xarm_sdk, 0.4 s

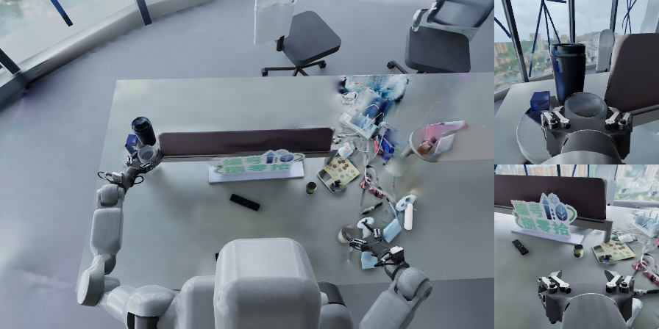R 290 -462 217, 75 29 -59, 36 -93 0, 89. L 678 420 182, 89 -30 -34, -32 -95 0, 87. Camera 17 -2 1394, 44 -3 -90, -4 -100 1
right.set_servo_cartesian([290.1, -462.3, 216.5, -179.7, -53.9, 20.8])
right.set_gripper_position(850)
left.set_servo_cartesian([678.4, 419.7, 182.2, 179.7, -70.0, -18.5])
left.set_gripper_position(824)

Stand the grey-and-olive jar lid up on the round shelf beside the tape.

left.set_servo_cartesian([676.1, 419.6, 183.6, 179.6, -69.9, -18.4])
left.set_gripper_position(850)
